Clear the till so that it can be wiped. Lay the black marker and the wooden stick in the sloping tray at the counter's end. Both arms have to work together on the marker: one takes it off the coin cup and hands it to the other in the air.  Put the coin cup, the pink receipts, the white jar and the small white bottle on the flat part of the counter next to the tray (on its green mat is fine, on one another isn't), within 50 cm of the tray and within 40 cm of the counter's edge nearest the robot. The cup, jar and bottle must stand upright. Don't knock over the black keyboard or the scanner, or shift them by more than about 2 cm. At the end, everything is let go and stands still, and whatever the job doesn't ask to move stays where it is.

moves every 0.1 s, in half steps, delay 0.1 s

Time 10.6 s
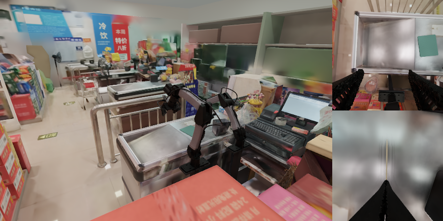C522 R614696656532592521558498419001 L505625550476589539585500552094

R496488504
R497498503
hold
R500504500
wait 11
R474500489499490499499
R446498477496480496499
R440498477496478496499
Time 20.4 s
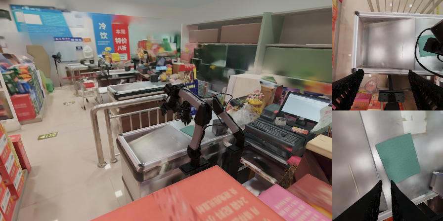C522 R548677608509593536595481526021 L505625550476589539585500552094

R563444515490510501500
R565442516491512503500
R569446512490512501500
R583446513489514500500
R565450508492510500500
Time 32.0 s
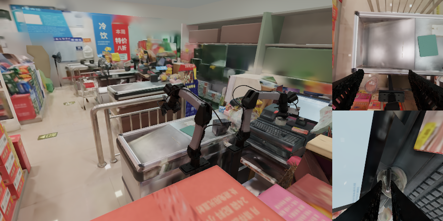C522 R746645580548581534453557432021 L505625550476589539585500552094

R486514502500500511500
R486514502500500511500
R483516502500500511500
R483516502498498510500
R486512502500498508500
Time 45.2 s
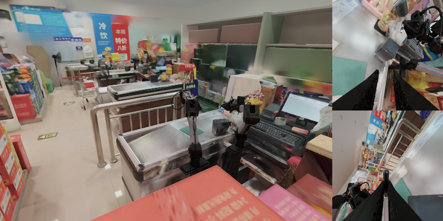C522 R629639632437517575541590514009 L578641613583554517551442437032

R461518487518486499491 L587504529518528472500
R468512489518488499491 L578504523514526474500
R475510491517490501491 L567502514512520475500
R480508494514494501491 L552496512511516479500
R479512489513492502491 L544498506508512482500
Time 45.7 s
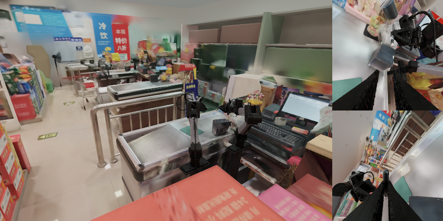C522 R623642630431512571540589523009 L591644618589544510536444426032

R476514486511492500491 L537504504503510486500
R478516485511492500491 L534506504502508487500
R479514487511494500491 L534512501498506489500
R482514487511494500491 L533514500495506488500
R486510491508496500491 L526508498495504488500
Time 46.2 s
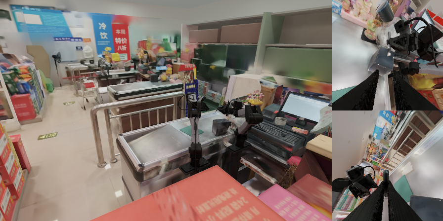C522 R619644628428509569539587529009 L596644619591541509532447422032

R490510493508498500491 L526498498498504489500
R490510493508498500491 L527500497496504490500
R490514493506498500491 L527492494499506490500
R492512494 L524488491499506490500
R494508497 L519488491499504490500
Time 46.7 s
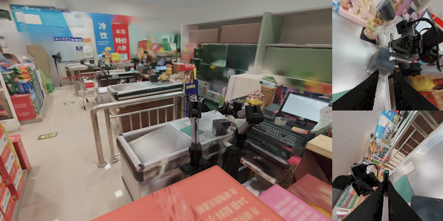C522 R618645626426507567538587532009 L598646620591541509532446422032

R496510496 L516488491497504491500
R497510497 L513486491497504491500
R497510497 L513478491500504492500
R497508497 L513478491502504493500
L509482492502504493500
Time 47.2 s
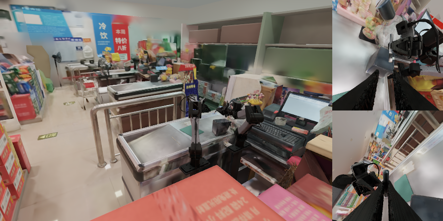C522 R617646626426507567538586533009 L600647620592539508531444423032

L506484495
L500488497
L499490499
L499492499
L499494499
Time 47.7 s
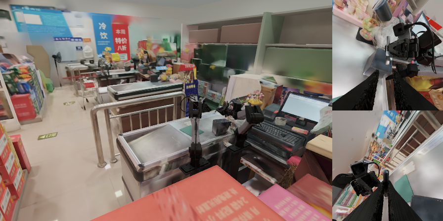C522 R617646626426506567538586535009 L601646619593537506528443423032

L499494499
L497496500
hold
hold
hold
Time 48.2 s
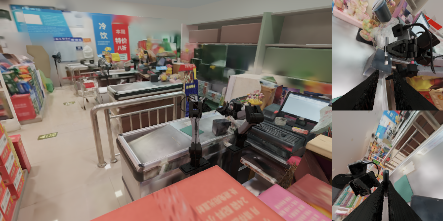C522 R617646626426506567538586534009 L601645619593537506528444422032

L507504502
L517508503
L528512504
L538516503
L542520502
L539522507
L531522510
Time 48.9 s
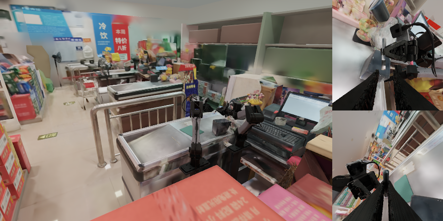C522 R617646626426506567538586534009 L607646619593536505526443422032

L524522514501496504500
L518520513503494506500
L517520512503494506500
L515524510501494507500
L515524510501496507500
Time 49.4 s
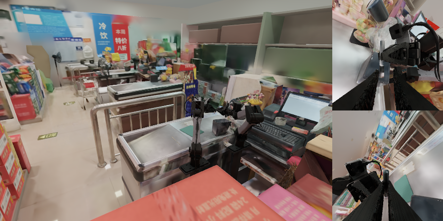C522 R617646626426506567538586534009 L611647619594534505525443422032

L514522512501496507500
L510522510501494507500
L507522510500494506500
L504522510500496506500
L501520510501496507500
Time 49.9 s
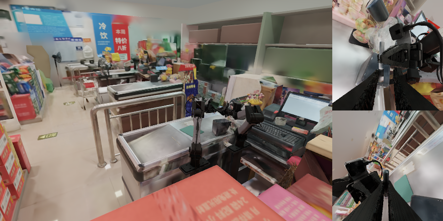C522 R617646626426506567538586534009 L613647619594535505525443422032

L501518510503496506500
L501518510501496507500
L501518507501496504500
L501516504
L501514504500498503468
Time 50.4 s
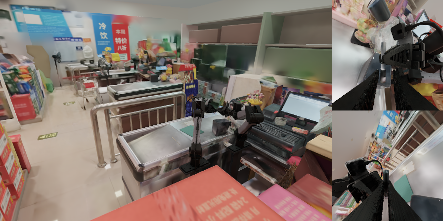C522 R617646626426506567538586534009 L613648620593536506527444422032

L501504501501500501468
L501500501500500500488
L501498499499500499490
L501498499499500499490
L501498499499500499490
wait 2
R500500500503500500523
R500498500503500500523
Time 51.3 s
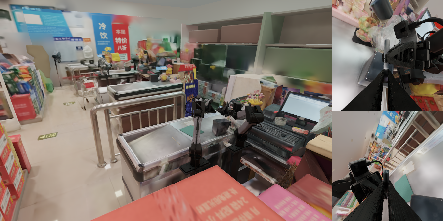C522 R617646626426506567538586534011 L613650620592537507529444422010

R500498500503500500518
R500494500
R500492500
R500492500
R504492496 L499496499
R512492492
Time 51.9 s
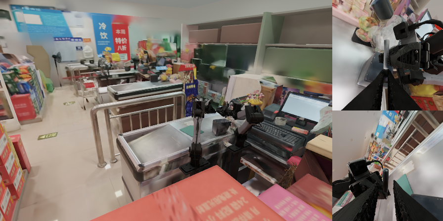C522 R617647626426507567538586533031 L614650620592537507529443423010

R533488477501502499500 L487502498503502500490
R555482462 L476510498503500503490
R553480469496504498500 L451524497505500506490
R535486481487500498500 L429538495504498510490
R512492492483496499500 L429534497504498510490
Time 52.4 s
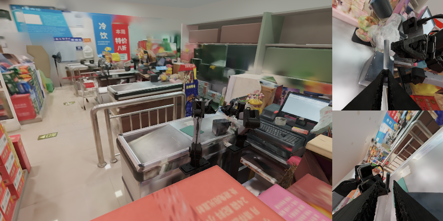C522 R626642624432503573541584535031 L613651620592538507528445421010

R511480500489498500500 L419538496504496513490
R517474506490502498500 L418542491502498514490
R519472509490504498500 L416550486502498517490
R519466509490506498532 L407554485501496518490
R521470508490506498532 L404560482501496518490
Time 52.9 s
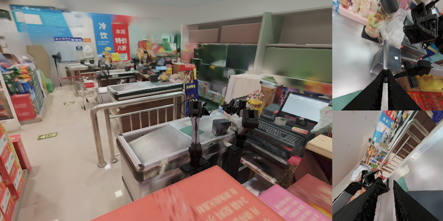C522 R629639624433508573542586529039 L598657621590542511533452419010

R521476508489506500517 L412552481501498518490
R524478511489508500500 L412548478502500520490
R522476509489508500500 L412546476502500520490
R522472509490510498500 L412552473501500518490
R525472509489512497500 L408556468498500518490
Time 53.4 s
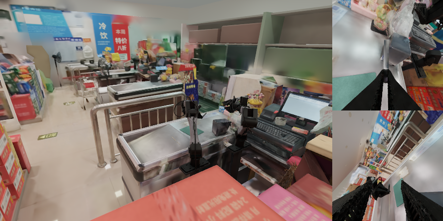C522 R632634626436512576543587523063 L582665620586549516539459417010

R527474508489512497500 L408552468498500518490
R529476508489514497500 L406552467498500518490
R522484506490510498500 L433544469494502514490
R521486505490510498500 L433544464494502514490
R524484505490512498500 L431548461494502514490
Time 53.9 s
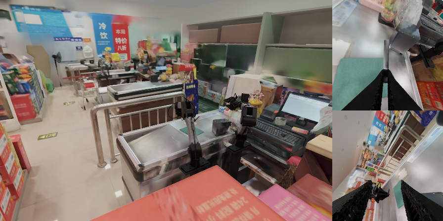C522 R635630628439515578545588517063 L566671617581555520544467416010

R528476504490514498500 L417556457492502515490
R524478502492512497500 L426546462491500514490
R525482501492512497500 L426546462492502512490
R527486502489512497500 L428552455490502512490
R531482501489514497500 L423558449490504512490
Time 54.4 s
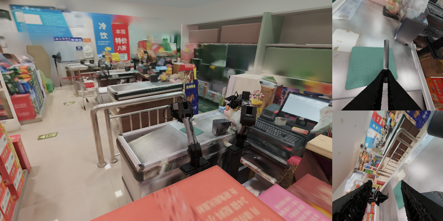C522 R639627629444519581546588511063 L553676615576560524546475415010

R525482501490512498500 L432556451485502511490
R527484497490514498500 L431556449485502511490
R530486497489516497500 L433562445484504509490
R535484497489518497500 L426568441484504509490
R530486497489514497500 L437564444484502507490
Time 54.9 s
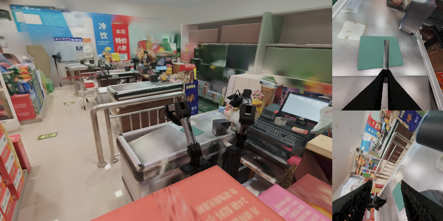C522 R643624630451523584548588504063 L539679611570565527549483414010

R533490494489516497500 L437570441481502506490
R537492493486520497500 L437574438481504506490
R541490492486522497500 L429574438483504508490
R534490493489518497500 L441572440481502504490
R540496490486522497500 L444576434479502503490
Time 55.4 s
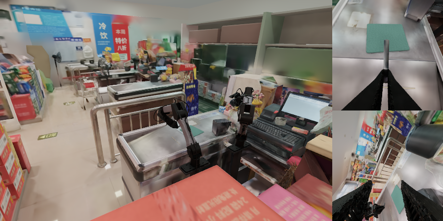C522 R649623630460528587549587495063 L527683607565570531551491414010

R549500488485526495500 L444578431480504502490
R556498486485530495500 L439580431481504504490
R547498486486524497500 L446576436480504502490
R540500484486522497500 L456572438482504501490
R536502483487520498500 L467568441480504499490
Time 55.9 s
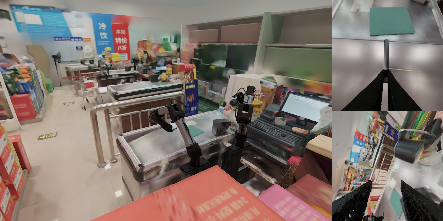C522 R657623629474535590549585481063 L512689601558574533552497415010

R533500483489518497500 L472564444482504498490
R529498484492516497500 L475564447480504496490
R525494485492514497500 L478562450482502495490
R520492487494512497500 L486560453482502495490
R519490488494510497500 L489556456482502495490
